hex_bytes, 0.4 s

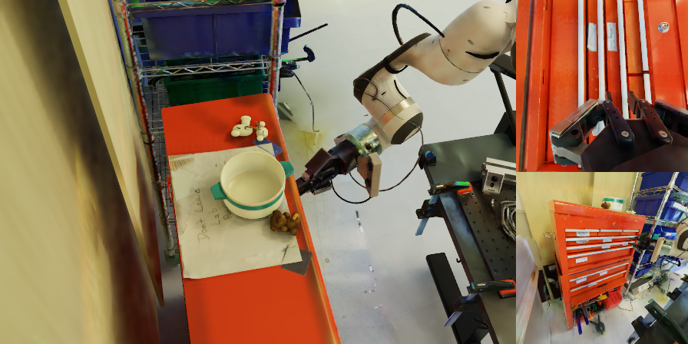R 96 1133 771, -81 8 -59, -10 -100 0, 31. Camera 1296, 0 81 58, 100 0 0

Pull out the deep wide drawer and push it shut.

7E861F83F87D802846A69
